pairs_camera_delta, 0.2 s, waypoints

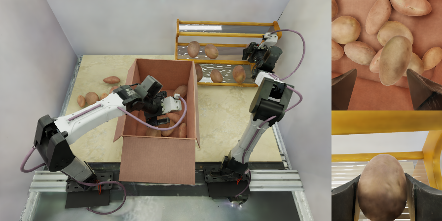R 455 -322 951, 1 -83 56, 100 4 5, 61. L -35 19 794, 50 24 83, 10 94 -33, 81. Camera 859, 1 -48 -88

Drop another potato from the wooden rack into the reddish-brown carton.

R: position x=+0 y=-14 z=-26 rotation rx=+5.5 ry=+1.9 rz=-1.6 grip=-41 | L: position x=-30 y=-29 z=-53 rotation rx=-5.4 ry=-6.2 rz=-2.8 grip=+1
